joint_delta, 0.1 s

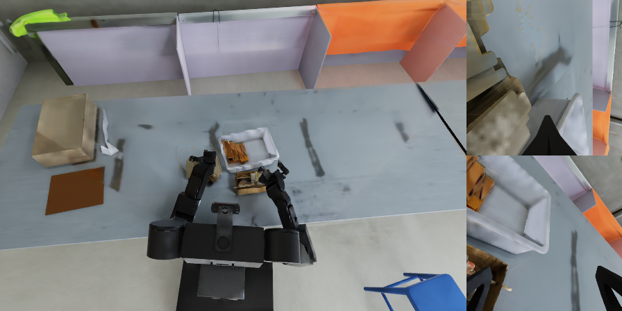R joints -6 24 12 -120 12 19 53, 445 -211 186, 93 3 -37, 30 -66 69, 100. L joints 26 -3 -16 96 115 65 33, 549 131 114, 81 9 -58, 58 -9 81, 0. Camera -170 -38 1333, 51 3 -86, 6 -100 1

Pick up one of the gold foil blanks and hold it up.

R485518519492524525500499 L492508503499502498500500
